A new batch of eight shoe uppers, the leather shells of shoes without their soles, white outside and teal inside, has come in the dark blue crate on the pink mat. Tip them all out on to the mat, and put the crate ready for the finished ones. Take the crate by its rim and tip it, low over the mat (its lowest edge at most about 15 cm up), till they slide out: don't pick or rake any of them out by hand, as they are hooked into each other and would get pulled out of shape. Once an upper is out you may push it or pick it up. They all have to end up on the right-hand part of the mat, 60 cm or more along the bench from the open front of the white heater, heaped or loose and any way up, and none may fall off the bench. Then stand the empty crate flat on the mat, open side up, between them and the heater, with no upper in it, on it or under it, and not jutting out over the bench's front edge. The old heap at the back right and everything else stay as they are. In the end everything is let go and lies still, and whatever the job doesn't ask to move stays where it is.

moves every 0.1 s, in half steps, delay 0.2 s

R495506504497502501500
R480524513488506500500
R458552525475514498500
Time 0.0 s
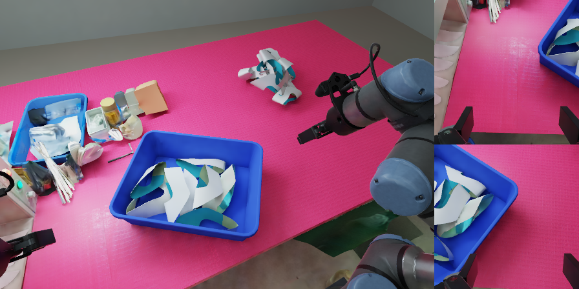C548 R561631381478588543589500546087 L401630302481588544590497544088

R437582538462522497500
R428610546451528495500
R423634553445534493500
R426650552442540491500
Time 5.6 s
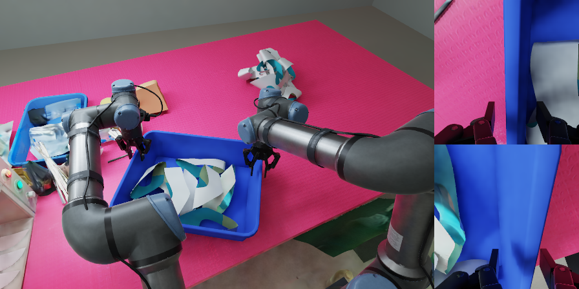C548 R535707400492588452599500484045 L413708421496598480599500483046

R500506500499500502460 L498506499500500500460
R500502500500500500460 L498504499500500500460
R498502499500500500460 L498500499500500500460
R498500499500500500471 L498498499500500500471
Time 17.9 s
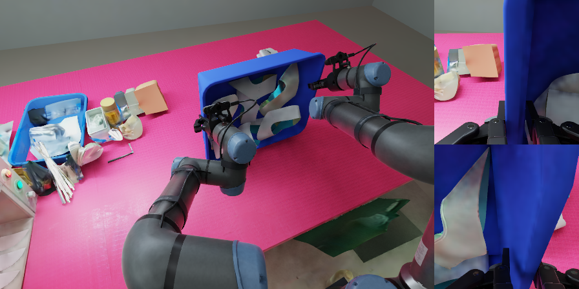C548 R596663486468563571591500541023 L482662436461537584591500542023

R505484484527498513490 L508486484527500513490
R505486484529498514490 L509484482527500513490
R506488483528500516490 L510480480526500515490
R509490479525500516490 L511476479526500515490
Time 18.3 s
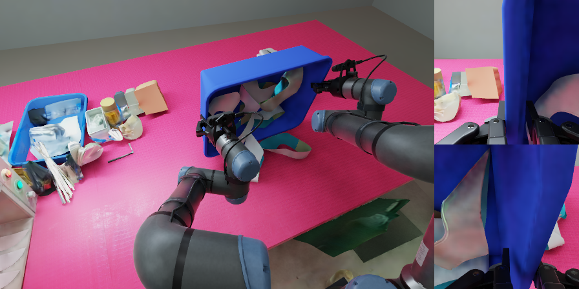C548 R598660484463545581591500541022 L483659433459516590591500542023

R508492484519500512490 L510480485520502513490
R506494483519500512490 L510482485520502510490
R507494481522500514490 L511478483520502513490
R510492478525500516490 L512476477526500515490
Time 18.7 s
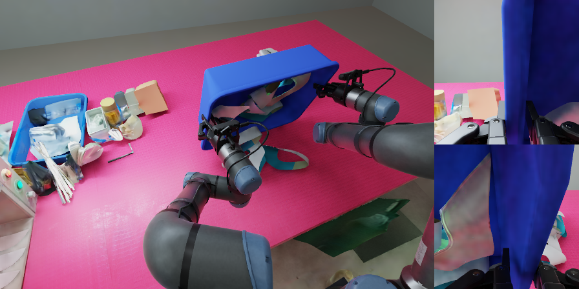C548 R599658481460530587591502541022 L485655430458501591591502542023

R511494476525500516490 L513478475525500516490
R509498475525502516490 L513482475526502515490
R509500475524502515490 L513484475524502515490
R506500483517502511490 L511490483517502511490
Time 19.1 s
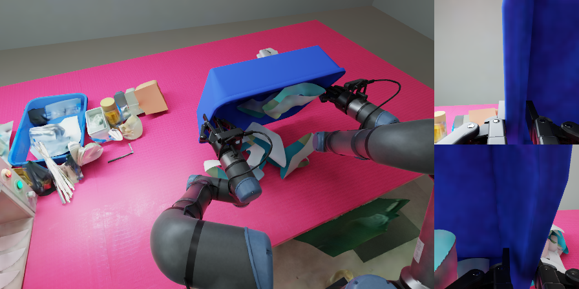C548 R600657477458514590591504542022 L486651427459485590591504542023

R507504485513500509490 L511494486515502510490
R508506484515500510490 L511496486515502510490
R507506481518500509490 L512496481519502512490
R505504484518502509490 L511496483517502511490
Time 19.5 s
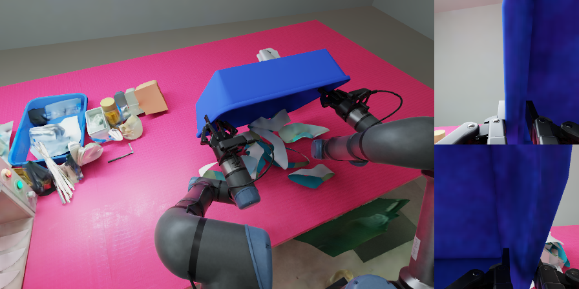C548 R602657473459499591591506541022 L488649423462469587591506542023

R503504488513502509490 L509498487513502509490
R505506489512500508490 L508498488511502505490
R502504489510500506490 L506500490509502504490
R504504491509500504490 L506502490508502505490
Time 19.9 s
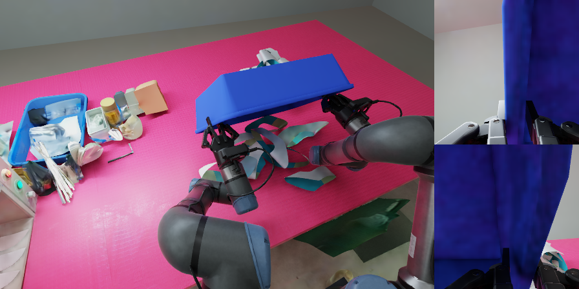C548 R603659471460487591591507541023 L490648420465459584591507542023

R504504491508500505490 L506502490508502505490
R503506492507500504490 L505502492508500505490
R503504492507500504490 L506502494507500504490
R502502494507500504490 L506502494507500504490
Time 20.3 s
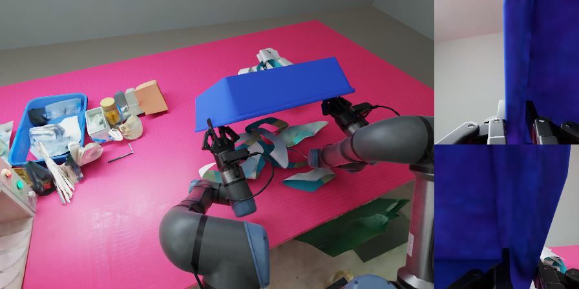C548 R604660469461481590591508541022 L491648418467453582591508541023

R502502494507500504490 L504502493505502503490
R502502494505500503490 L504502493505502503490
R500502496503500502490 L503502495505502503490
L502502497
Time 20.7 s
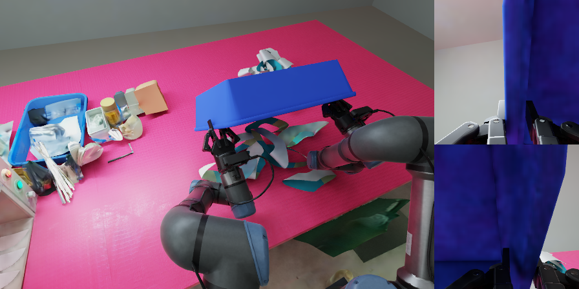C548 R605661468462477589591509541022 L491648417468450580591508542023

R499502497503500502490 L504502498
R500500496 L505500496502500501490
R500502496506500502490 L503502495503500502490
R500500496 L503502495
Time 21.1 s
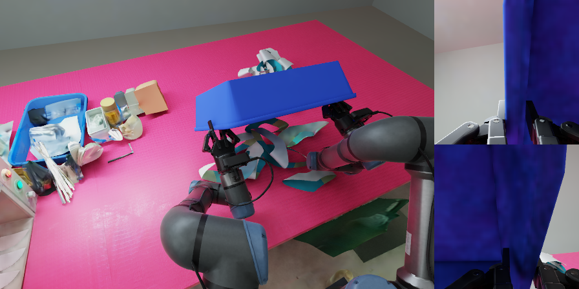C548 R605661467462475589591509541022 L491648417469448579591509541023

R500502496505500503490 L505502496505502503490
R502502494 L505502496
R502504494505502503490 L505502496505502503490
R500502496 L503502495
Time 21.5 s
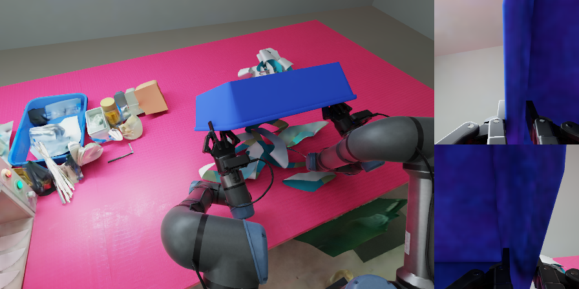C548 R605662467463472589591509541022 L492648416470446578591509542023

R500502496503500502490 L503502495503500502490
L505502496
L504502498
hold
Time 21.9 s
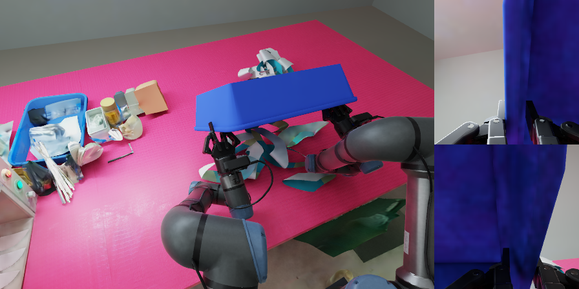C548 R605662466463470588591510541022 L492649415470444577590509542023

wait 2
R490494505 L492498505
R479490510499500497490 L482494510498500499490
R470486514 L472490513
R469482511498500496490 L474486512497500498490
R470482509 L472486510497502498490
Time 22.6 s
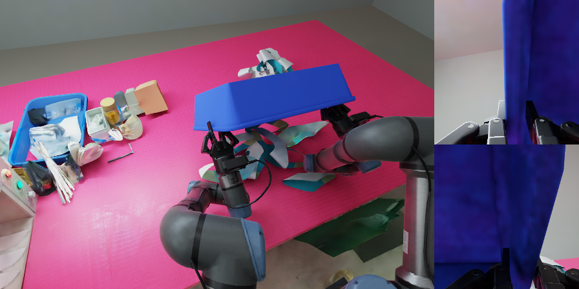C548 R603662467463471588591510541022 L490649416470444577590509542023

R477486507497498498490 L480488509
R477486507 L480488506497502498490
R476484508497500498490 L478488508
R469482508 L471486508497500498490
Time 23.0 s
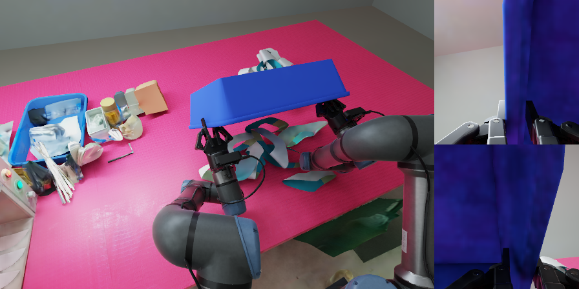C548 R599660469463473589591509541022 L485647418470446579591509541023

R470482509497500498490 L473486509
R470484509497498498490 L473484509497500498490
R469482508 L473484509
R469484508497500498490 L471484508498500496490
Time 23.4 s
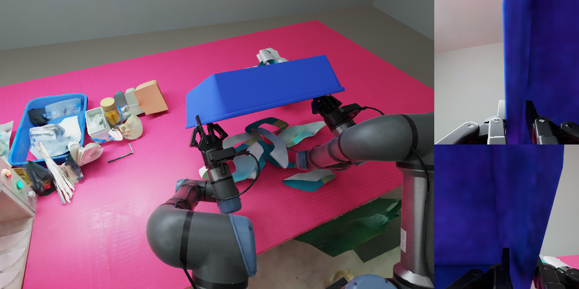C548 R595658470463475589591509541023 L481646420469448580591509541023

R469484508 L471486508498500496490
R480488506 L482490505
R479488503499498497490 L483488504
R476484504498498496490 L479488503498500499490
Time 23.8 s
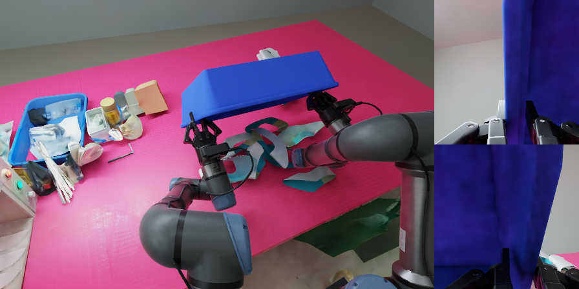C548 R589656472462478590591509541023 L475644422468451581591508541023

R468480506 L471484505
R468482506497500498490 L471484505497500498490
R469482504 L472484506
R469482504497500498490 L472486503497500498490
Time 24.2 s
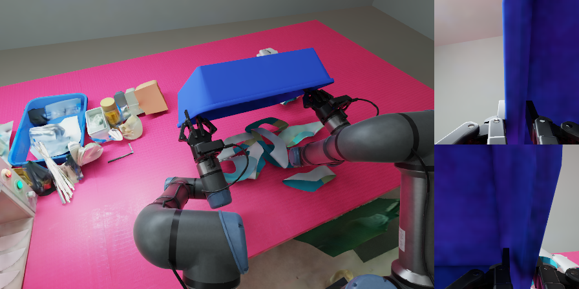C548 R585654473461480590591508541022 L472642423467452581591508542023

R468484506 L472486503497500498490
R468484506497498498490 L472486503
R479486503 L483488504
R479484503 L482488503499500497490
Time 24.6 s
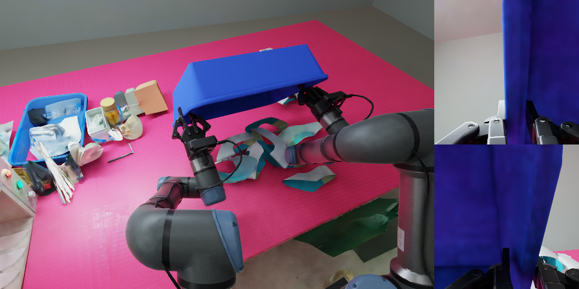C548 R580652474461482590591508541022 L466640424466454582591508542023

R476486504499500497490 L479488503
R466482504 L471486505498500496490
R467482503498500496490 L471486505
R467484503 L472484503497502498490
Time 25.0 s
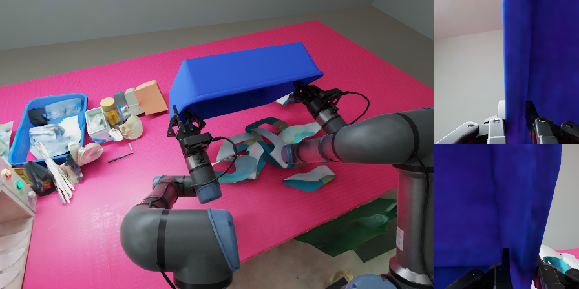C548 R575650476460484590591508541022 L461639425465456583590507542023

R467482503 L472484503
R468484506498500499490 L472484503497502498490
R468482506 L471486505
R479486503 L482488503
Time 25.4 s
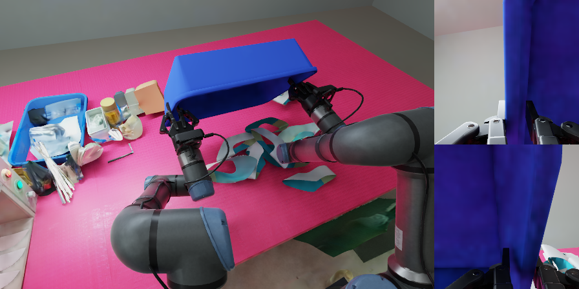C548 R570648476460486591591507541022 L456637426465458584591507541023

R478486500498498499490 L484488499498500499490
R477484499 L481488497
R468480498497498498490 L471486498497500498490
R468480498 L469486499
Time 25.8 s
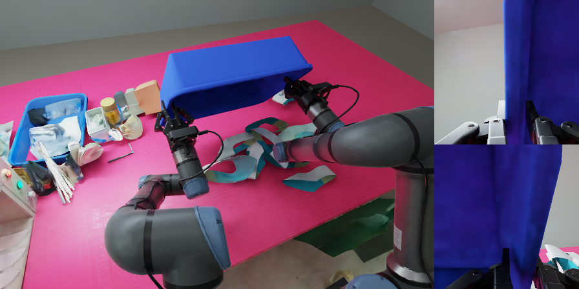C548 R565646477460488591591507541022 L452636427465460585591507541023

R468480498497500498490 L471484498497500498490
R468482498 L471486498
R469482497498500496490 L471486498497500498490
R469482497 L472486499
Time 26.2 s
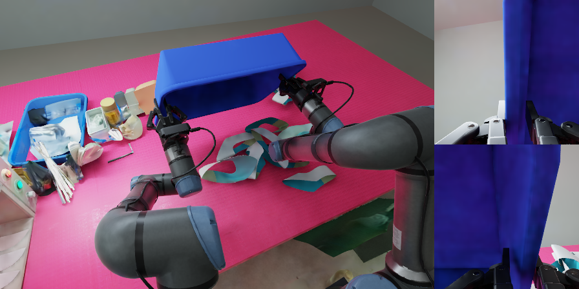C548 R560644477460491591591507541022 L446634427464462585591507542023

R468482494496500495490 L473486494496500495490
R469484489495500497490 L473486490496500495490
R471482486493498496490 L474486485494500494490
R471482486495498497490 L474486485
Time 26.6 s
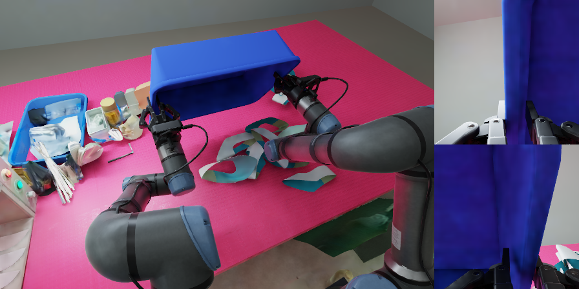C548 R554641477460494591591506541022 L440632426463465586591507542023

R471482486495498497490 L475486487495500497490
R470482488495500497490 L473486487495500497490
R471482486495500497490 L475486487493500496490
R471482486495500497490 L473486487495500497490
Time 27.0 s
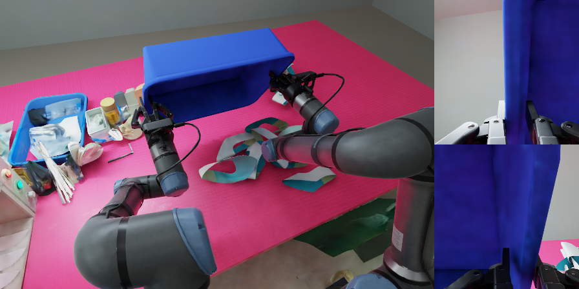C548 R549639475459498591591506541022 L435631424462469587591506542023

R472482484493500496490 L475486487493500496490
R471482486492498495490 L474486485493500496490
R472480484492498495490 L476488485492500495490
R472482484492498495490 L476488485492500495490
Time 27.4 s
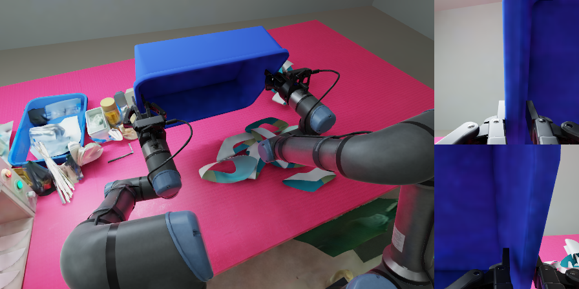C548 R544637473459503591591505541023 L430629422461474588591505542023

R473482483493500496490 L476488485492500495490
R470482483492500495490 L475488484493500493490
R472482484492498495490 L475488484494500494490
R472480484492498495490 L476488485493500493490
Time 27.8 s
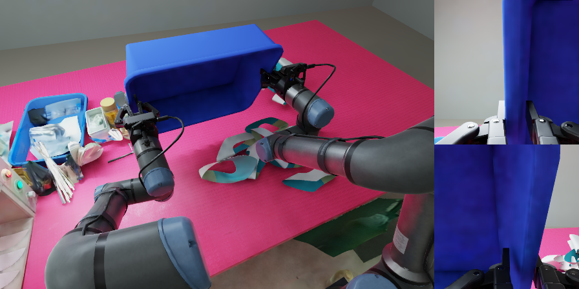C548 R540634470459510591591504541022 L425627420460480589591505542023

R472482484492498495490 L476488485492502495490
R470482483492500495490 L475490484490500494490
R470482483490500494490 L476492482490500494490
R470482483490500494490 L476492482490500494490
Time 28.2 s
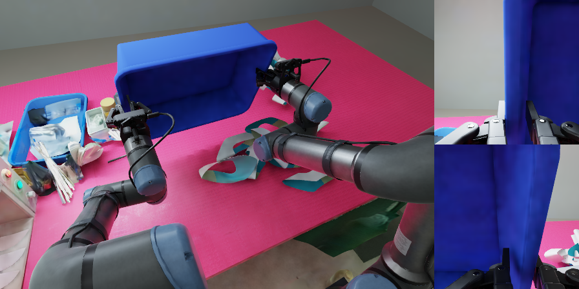C548 R535632467459517590591503541022 L421626417459487590591503542023

R470480483490498494490 L476492482490502494490
R473482483490498494490 L476492485490502494490
R475482484492498495490 L478494486490500494490
R473486483490500494490 L478498483488500492490
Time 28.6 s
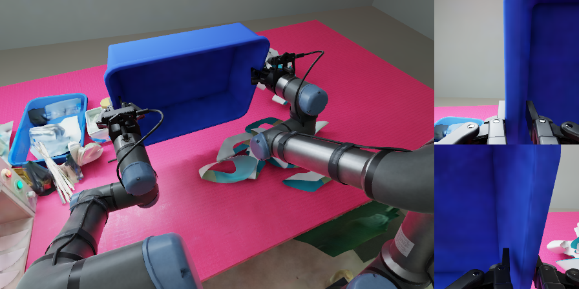C548 R530630465460524588591502541022 L416626415458494591591503542023

R471488482488500492490 L477500480488500492490
R471490479485500493490 L475502479487500491490
R474490478485500493490 L477502480487500491490
R471490479487500494490 L475502479488500490490
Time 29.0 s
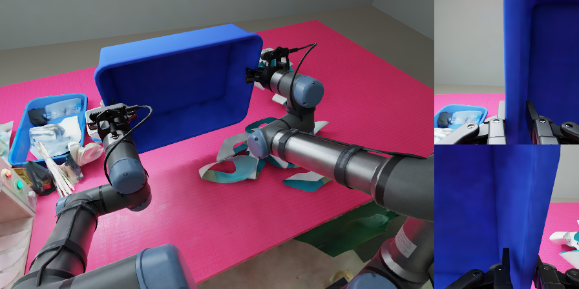C548 R525629462461533586591501541022 L411626411458505591591502542023

R476490482490500494490 L482502484491500492490
R479494482490498494490 L484502480490500494490
R482498476487498494490 L486504477487500494490
R478500472485498493490 L482502472484502492490
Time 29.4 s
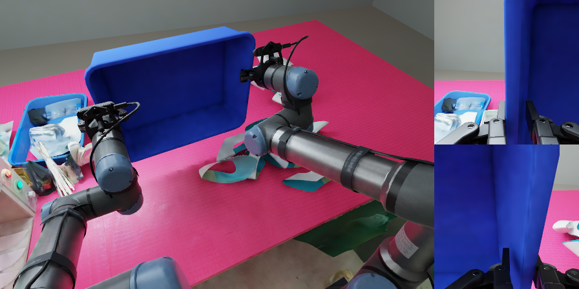C548 R521628458463542583591500541023 L407627408458514590591500542023

R478500472483500494490 L482502472484502492490
R478498474485500493490 L483502475485502493490
R480500473484500495490 L486504474485500493490
R482502472485500493490 L487506472485500493490
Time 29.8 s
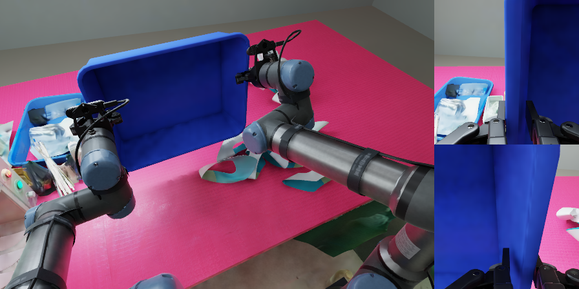C548 R518629454465552578591500541022 L403628404460525588591500542023

R482502469483500494490 L486506470484500492490
R482502469484500492490 L488506471483500494490
R482502472484500495490 L488504474484500492490
R484502473484500495490 L488504474485500493490
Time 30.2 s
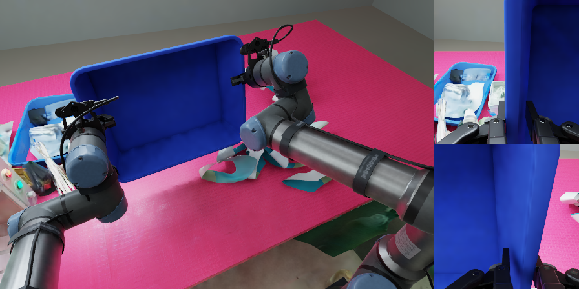C548 R515631449468562572591500541022 L400630399461536585591500542023

R483502470484500495490 L488506471485502493490
R484502469484500492490 L488506471484502495490
R484504469484498492490 L488506471484500492490
R484502473484500495490 L488506474485500493490
